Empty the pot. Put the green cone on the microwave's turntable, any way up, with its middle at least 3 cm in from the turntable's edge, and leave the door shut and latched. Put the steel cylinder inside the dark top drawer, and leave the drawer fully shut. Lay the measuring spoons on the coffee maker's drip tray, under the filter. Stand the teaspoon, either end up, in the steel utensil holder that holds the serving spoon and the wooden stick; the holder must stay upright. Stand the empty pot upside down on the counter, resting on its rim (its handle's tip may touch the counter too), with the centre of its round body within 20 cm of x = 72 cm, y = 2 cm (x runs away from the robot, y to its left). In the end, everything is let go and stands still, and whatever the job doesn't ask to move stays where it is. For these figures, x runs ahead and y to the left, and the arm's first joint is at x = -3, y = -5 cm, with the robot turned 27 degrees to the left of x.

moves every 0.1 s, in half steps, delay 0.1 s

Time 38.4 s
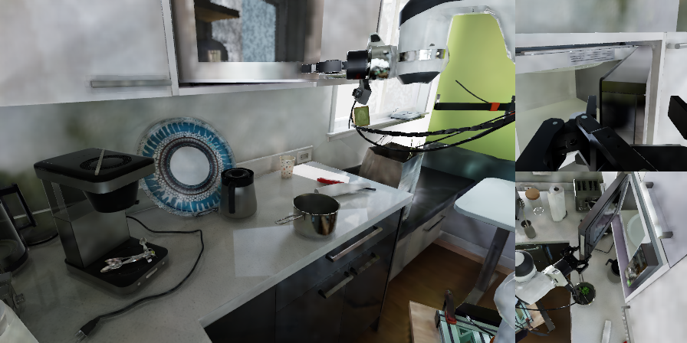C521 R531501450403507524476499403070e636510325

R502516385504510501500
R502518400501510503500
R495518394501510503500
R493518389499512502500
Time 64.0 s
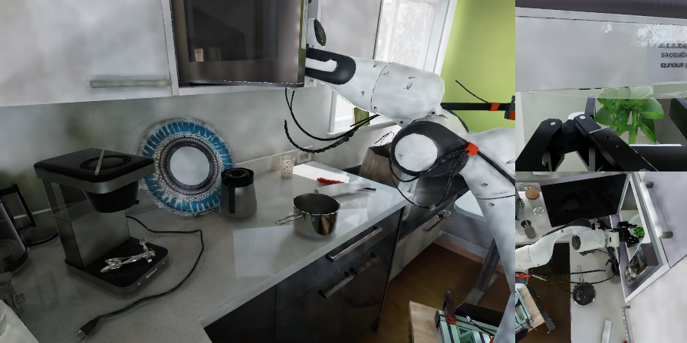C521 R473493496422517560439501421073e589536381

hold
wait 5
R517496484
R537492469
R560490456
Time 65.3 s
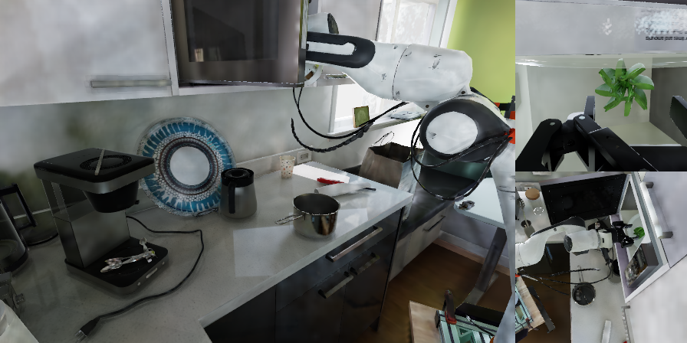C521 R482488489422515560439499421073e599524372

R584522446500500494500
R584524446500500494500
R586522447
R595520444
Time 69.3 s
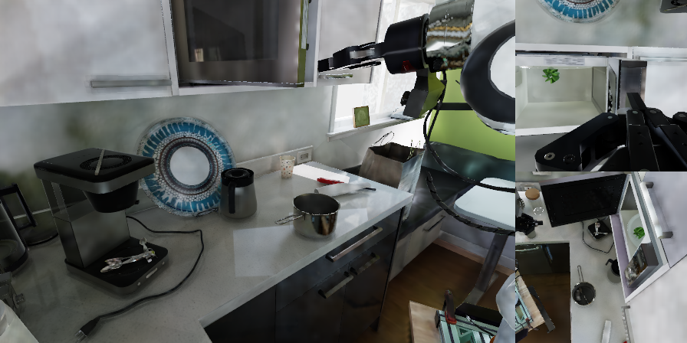C521 R529500381426518565434502425000e649546272

R447490461497510503500
R436482470499510504500
R430480501499508504500
R435478526499506504500
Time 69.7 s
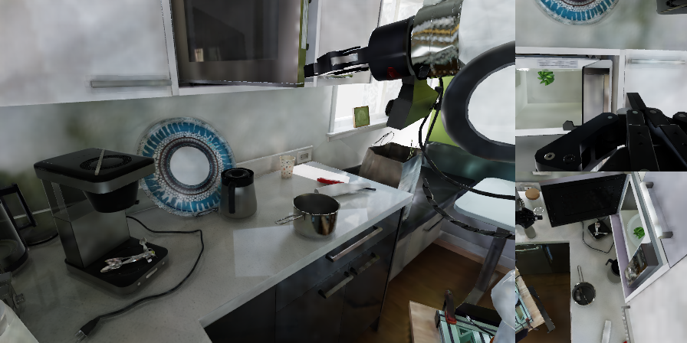C521 R521502375430518569430502428000e642549268

R442476545
R449472549
R455470545496498505500
R460470536496496505500
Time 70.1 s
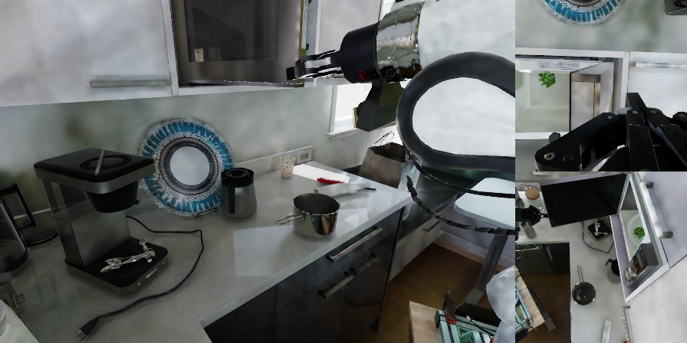C521 R515503381432519571428503431000e634546269

R464468529498496506500
R470468524500496506500
R473470521500498506500
R475472521502498507500
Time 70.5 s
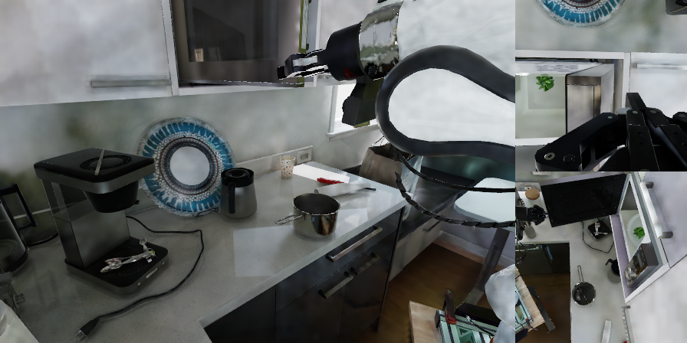C521 R511503384432520571428502430000e631542272

R476472522503498505500
R477472520503498505500
R482472517
R486470512500498506500
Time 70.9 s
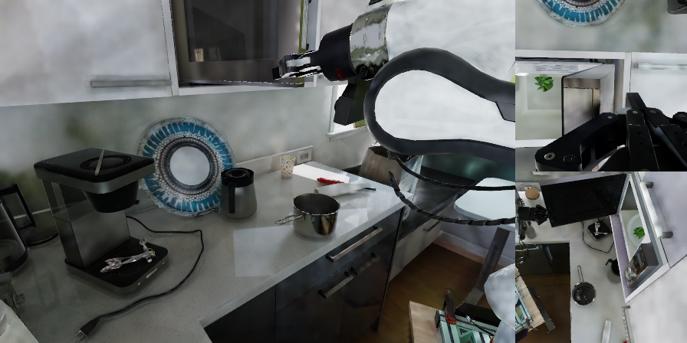C521 R509503386432520571428502431000e630541273

R489470509500498506500
R491470508500498506500
R492472506500498506500
R492474506500498506500
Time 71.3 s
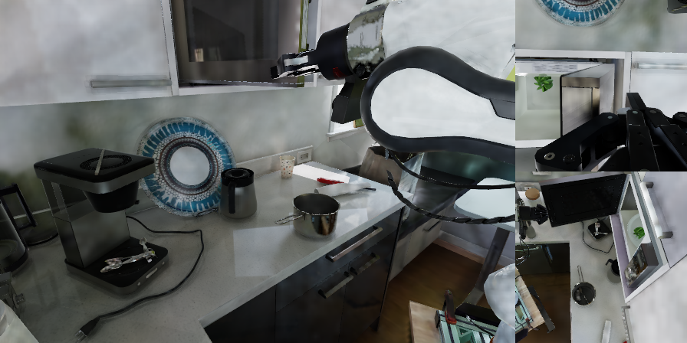C521 R509502386432520571428502431000e629540274

R494476506
R496484507
R498490506
R499496502
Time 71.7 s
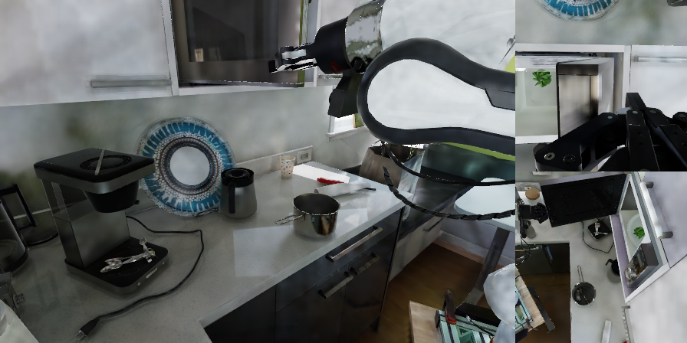C521 R507499387431518571428501430000e628539275

hold
R503500497
R506500495
R505500497
R505502497
R504502495
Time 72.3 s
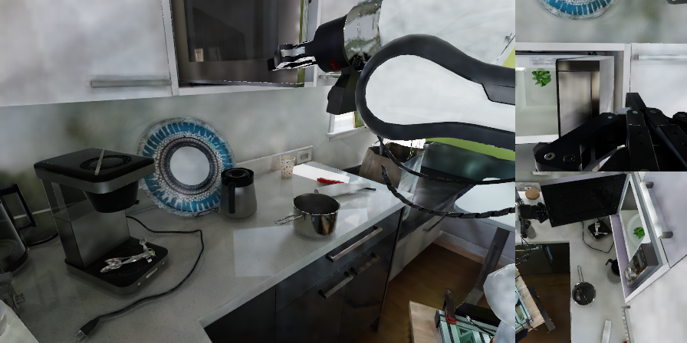C521 R507499388431518570428500430000e628538275

R504504495
R504504495
R504504495
R503504497
R504504499
R504504501
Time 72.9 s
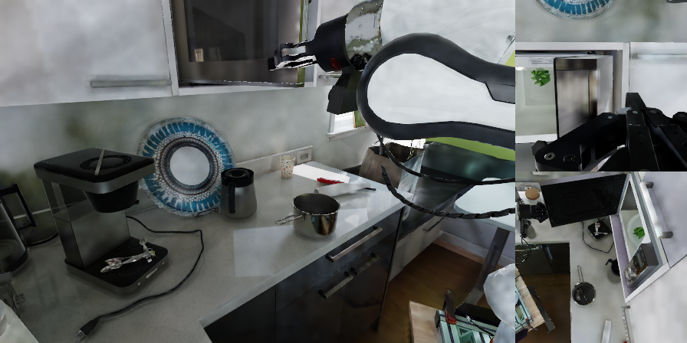C521 R507499387431518570429500430000e628538275

R504506501
R504504501
R502504501
hold
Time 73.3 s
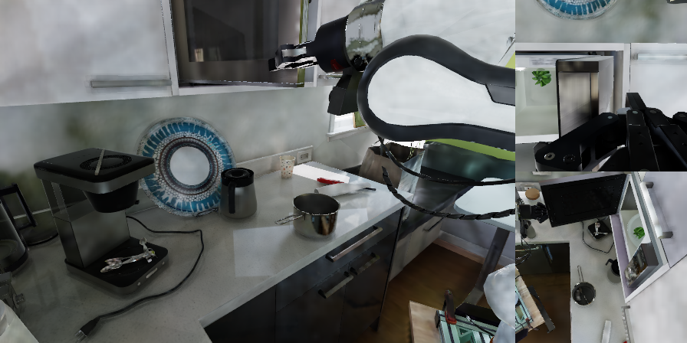C521 R508499387431518570429500430000e629538275

hold
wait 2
R513500519
R526500537
R538500554
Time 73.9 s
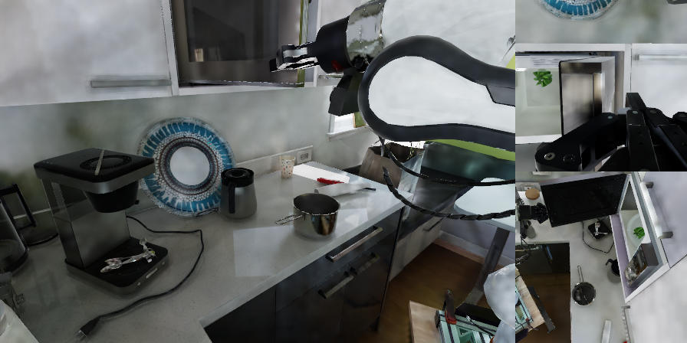C521 R509499389432518571428500431000e630538275

R541502565503496499500
R539502577503494499500
R535502584503492499500
R523502574500492500500
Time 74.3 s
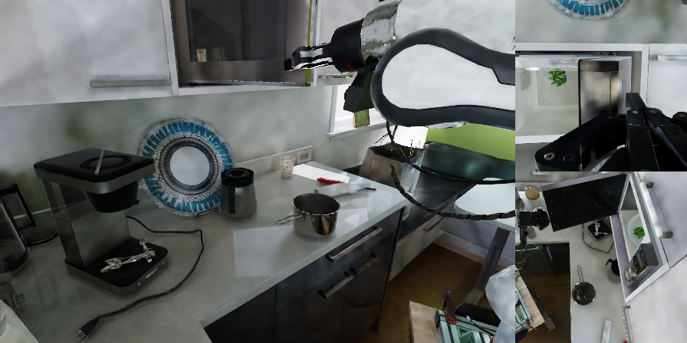C521 R518499398432518571428500431000e634534279

R517502579500492500500
R516500583502492501500
R512498577502494501500
R512498583502494501500
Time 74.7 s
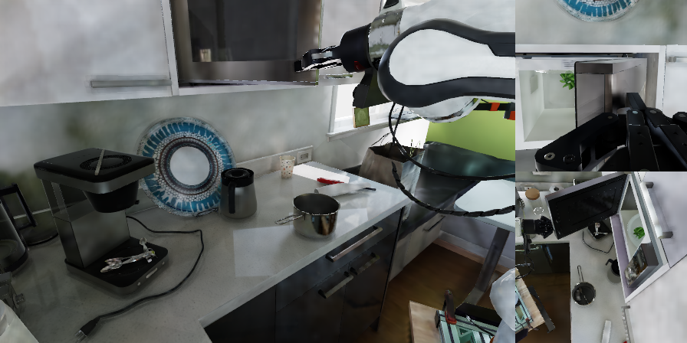C521 R524500409430519569430500429000e638527287

R510498589504494501500
R506496581504494501500
R506494588504494501500
R505492592504494501500
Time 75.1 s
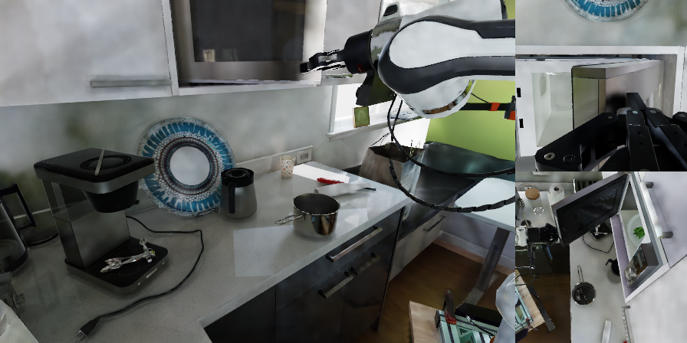C521 R528501421429519568431500428000e642521296

R503486585504494501500
R501484590504494501500
R500484596504494501500
R496482589504496501500
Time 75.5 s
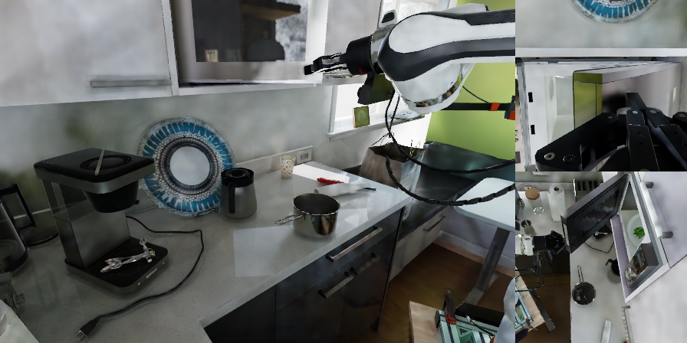C521 R532501432428520566432499426000e645516306

R492484594
R490482600
R486482592506500502500
R484482600506502502500
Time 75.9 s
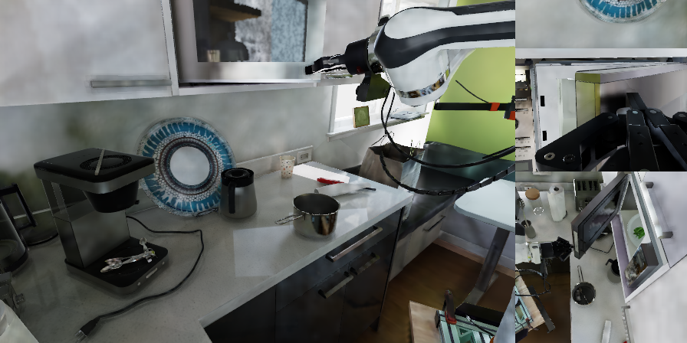C521 R534502444427520565433499425000e646513317

R480482605506504502500
R479482596506504500500
R474482603506506500500
R471482606506506500500
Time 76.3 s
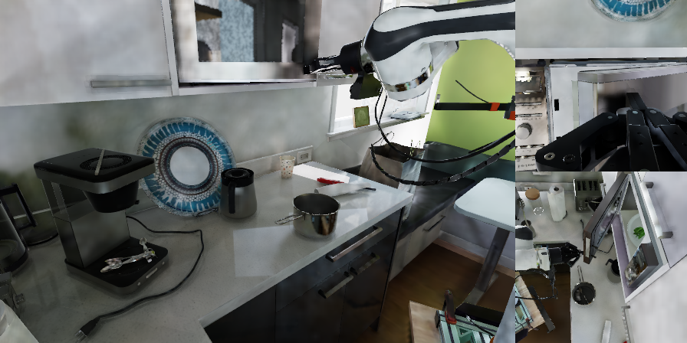C521 R534502456428520566433499426000e643510326

R469480599506506502500
R466480604508506502500
R461480607508506502500
R461482599508506500500
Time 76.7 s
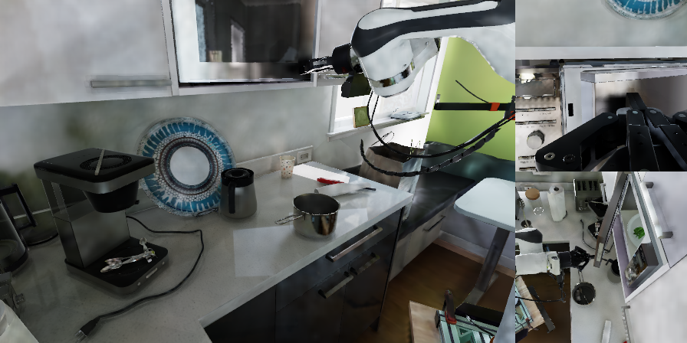C521 R532502469429520567431498427000e637509335

R455482603506506500500
R452482607506506500500
R455482591506506500500
R452484588506504500500
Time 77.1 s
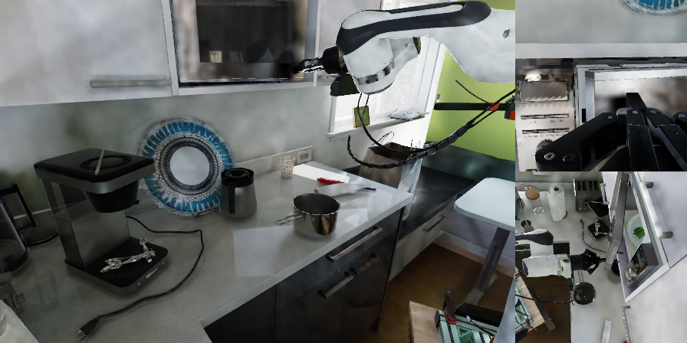C521 R529501481431519569429499429000e629509344

R452484581504504499500
R460484563
R461484559
R463486553
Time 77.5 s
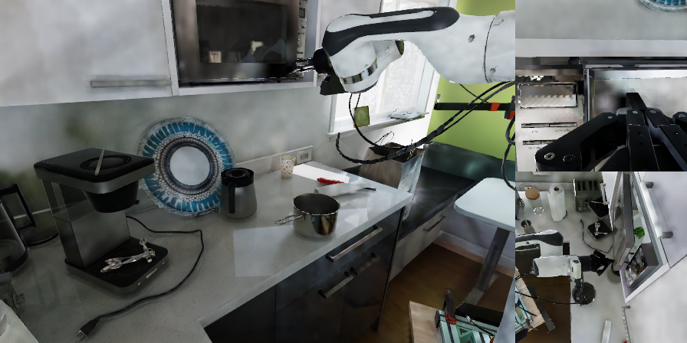C521 R525501489432519571428500430000e623510350

R469486547
R470488543
R471488541
R474488538
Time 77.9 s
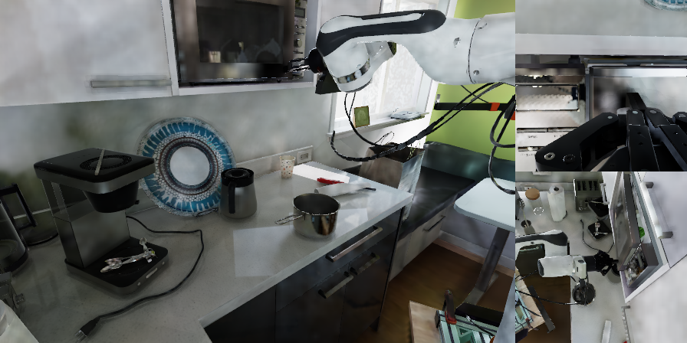C521 R523501492432519570428501430000e620511353

R471488539
R468488542
R468488542
R466488544
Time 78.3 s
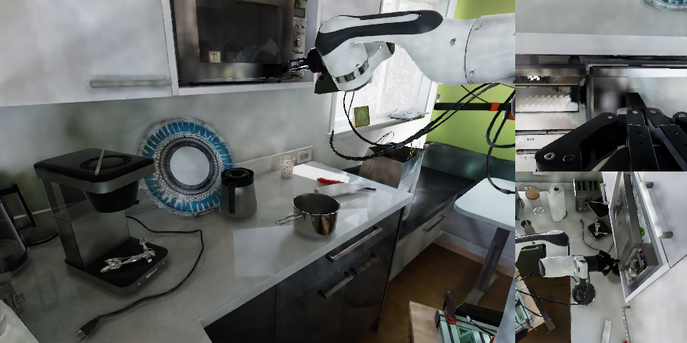C521 R522501493431520570429501430000e618511354

R465488546
R465488546
R468488542
R470488537
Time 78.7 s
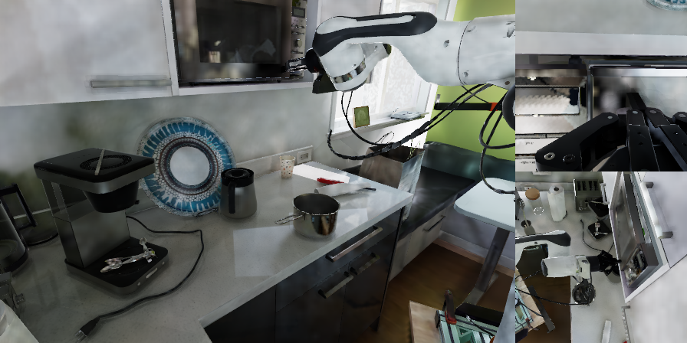C521 R520501495432520570429501430000e617512355

R473488532
R477488528
R477488526
R480490523
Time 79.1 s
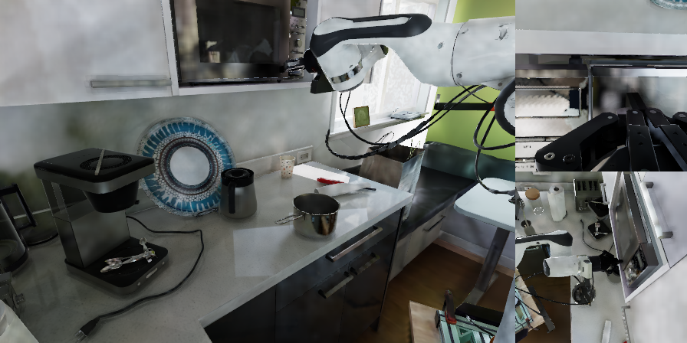C521 R519501497432519570428501430000e616513357

R481490521
R483490520
R483490520
R483490520
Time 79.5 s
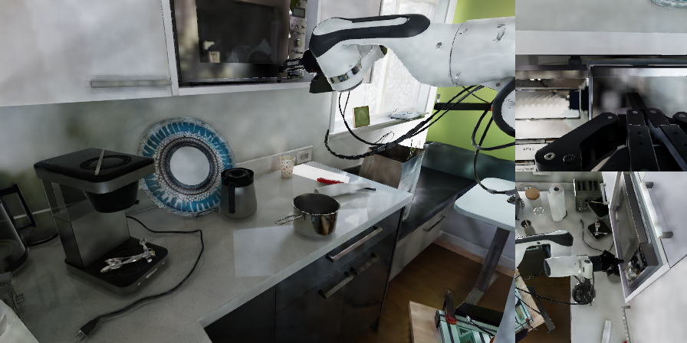C521 R519501497432519570428500430000e616512356

R483490520
R483490520
R483490520
R483490520
R483490520
R483490520
R503484499
R524478478
R531478468
R553480450501502503500
R575490433497502501500
R570498436
R573528447487502502500
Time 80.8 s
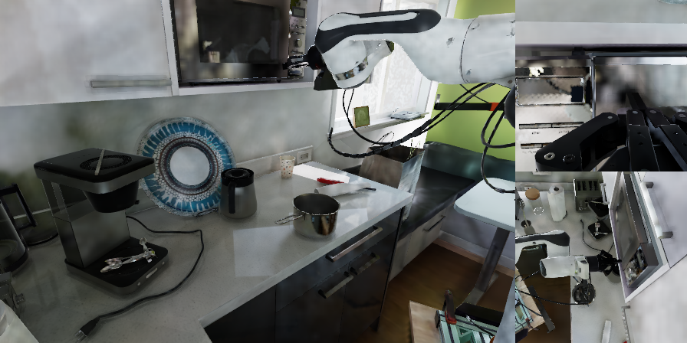C521 R525498493432518571428498431000e619511354

R571556459479502502500
R570576471474502502500
R569588480470502503500
R569590481467502504500
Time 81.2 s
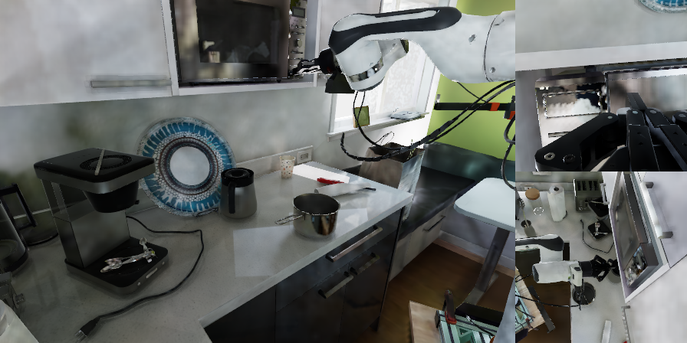C521 R533506492432525570427490433000e625510349

R567590481467500506500
R553566479473500506500
R553564479475500507500
R553566479472500508500
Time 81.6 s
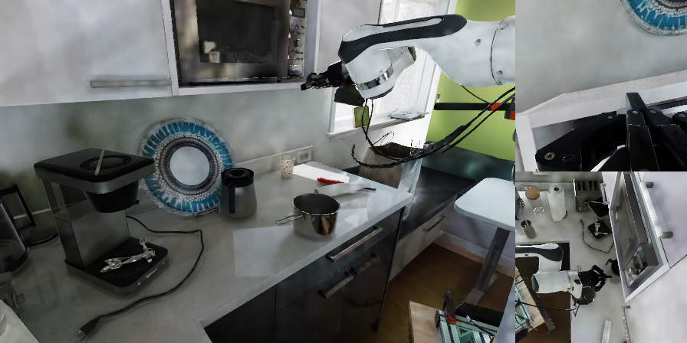C521 R540518494433533566426479436000e628510349

R557576480468498509500
R548562479474498509500
R550564480474500509500
R550566480472500508500
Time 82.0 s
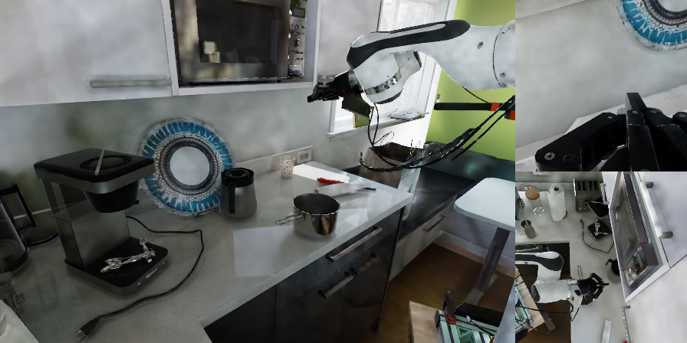C521 R547528495432540562427468440000e629509349

R555576479470500510500
R546560479474500509500
R548562481474500509500
R547566483472500510500
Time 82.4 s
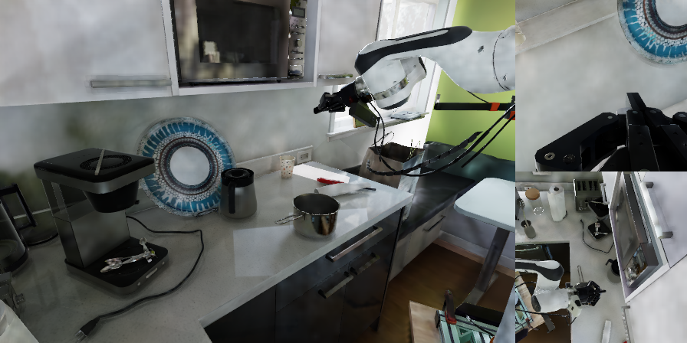C521 R553538496431546556427458445000e630509349

R551574484469502511500
R542562486476502509500
R543564488476502509500
R542570486474502511500
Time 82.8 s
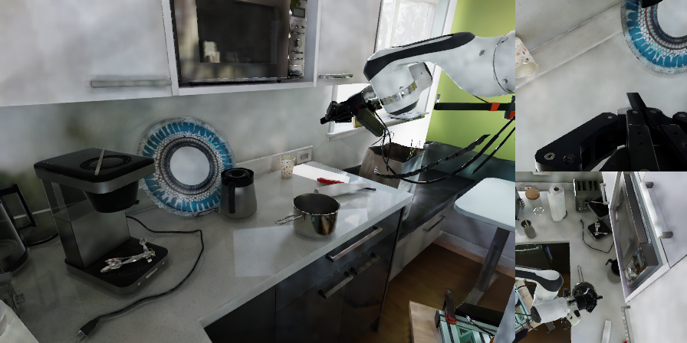C521 R560548496430550550429449452000e631510350

R548578488471504512500
R541562488478504510500
R542564486478504510500
R543566482477504512500
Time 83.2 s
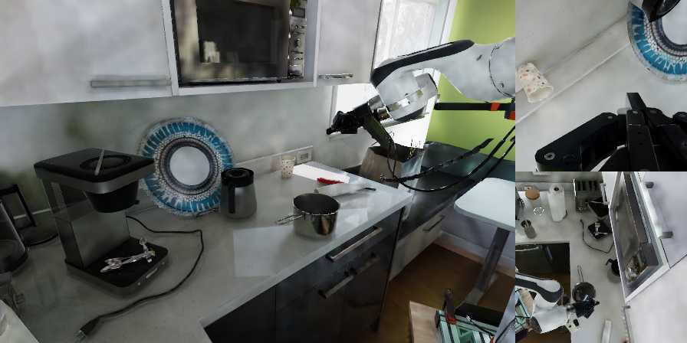C521 R566558496428553545430441459000e631510352

R549576477474506515500
R540560479479504512500
R543562476481506513514
R544564474481506513505
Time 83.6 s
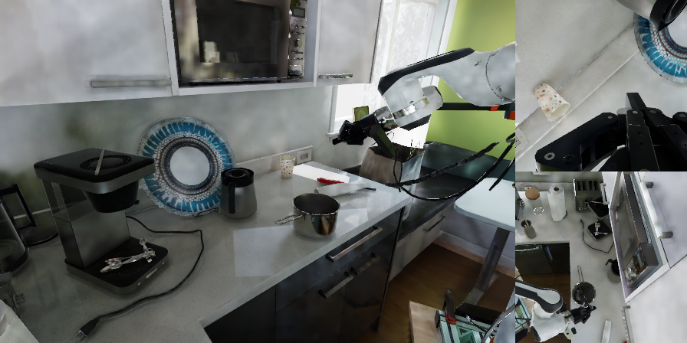C521 R573568495427554541433433468002e631510353

R549574469481506515500
R540560473486504512495
R543560469487506515506
R544562466487506515505
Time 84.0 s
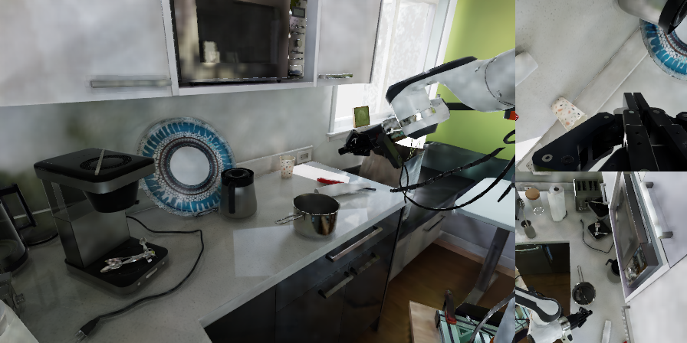C521 R580577493425553539436426478005e632510354

R552572462486508517505
R542558465490506514500
R543560461491506514505
R544562459491506516505
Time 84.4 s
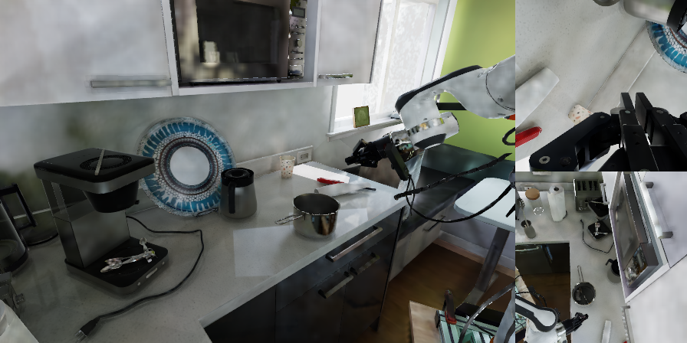C521 R587586491423551539440421486011e633510355

R550570455490508518500
R542558459491508516500
R543560457491508516505
R543562457491508516505
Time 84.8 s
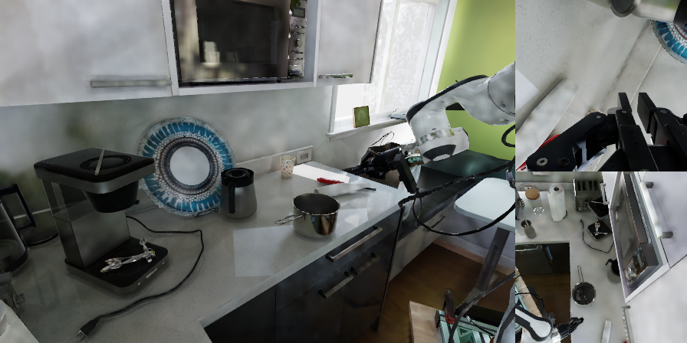C521 R594595487422547540446416494016e633511356

R548570454490510518500
R540560460493508515500
R542562459493508517505
R543564457491510516505
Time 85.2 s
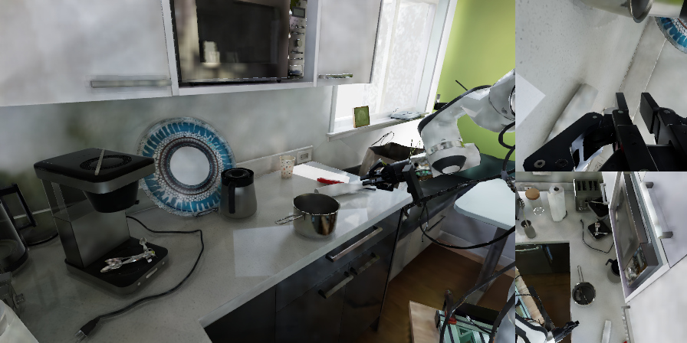C521 R601603483420544542452412501021e634511358

R548572454490510518500
R538560459491508514500
R538562459491510516505
R540564460491510516505
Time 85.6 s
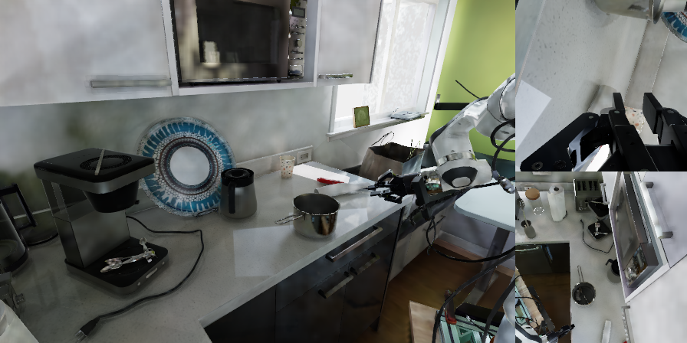C521 R608612480420540543459409509026e633512362

R545572455490512518500
R538562459493510515500
R540566460491510516505
R539568462491510516505
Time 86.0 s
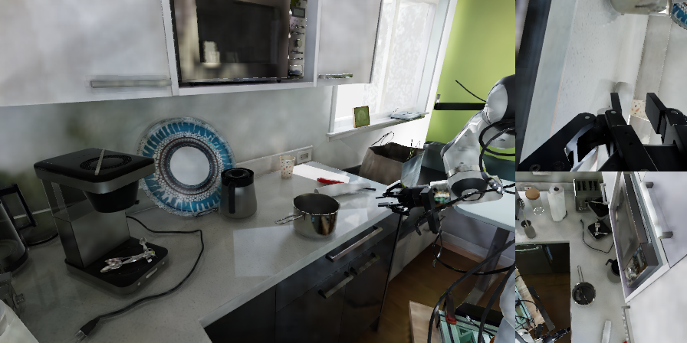C521 R615621476419537546467407516031e632514367

R544576459490510518500
R534562464491508514500
R526572470492508512500
R518580476495508511500
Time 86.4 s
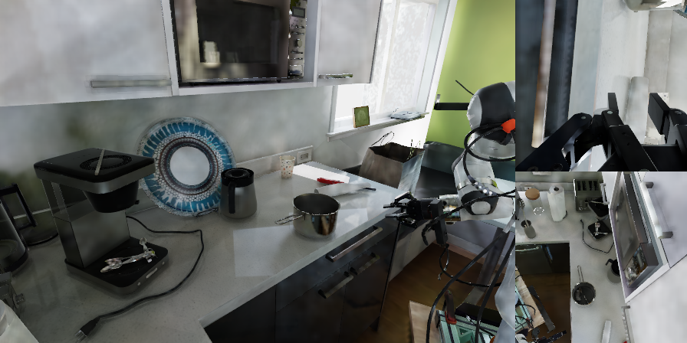C521 R622630472419533547474406522035e630518376

R513588479495508511500
R504600487496506507500
R494608494
R487610502
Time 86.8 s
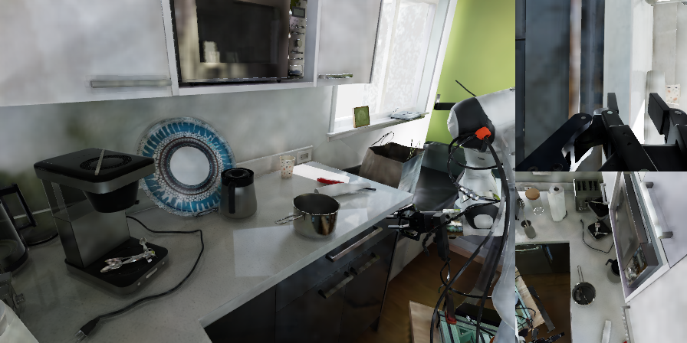C521 R624642470419531550479406525035e628525386

R486584504
R476572511
R467558519
R464546520
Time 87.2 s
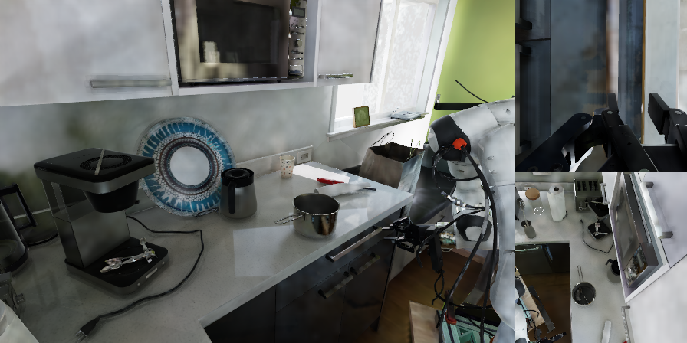C521 R622654472419532549479406526035e625533395

R461536519
R464526516
R467518513
R472514510
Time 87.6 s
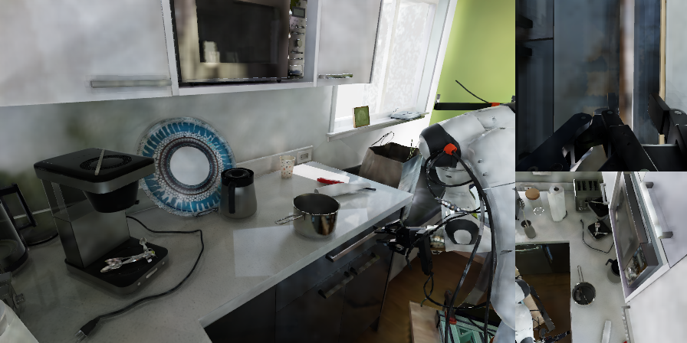C521 R617659476418531549480405525035e623537399

R480510504
R480510502
R481512500
R479512502
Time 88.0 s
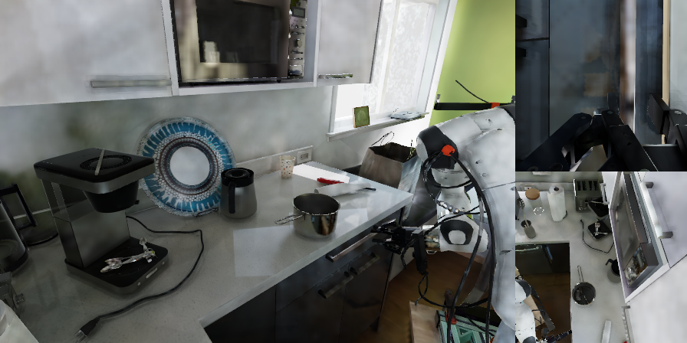C521 R615659478418530549480405525035e623538400

R477514501
R479514502
R484514499
R489512496
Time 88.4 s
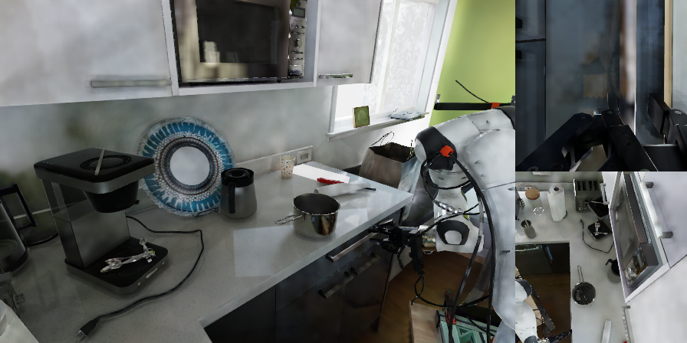C521 R612660479418529549481405524035e622539400

R494510494
R494510494
R494506494
R494502492
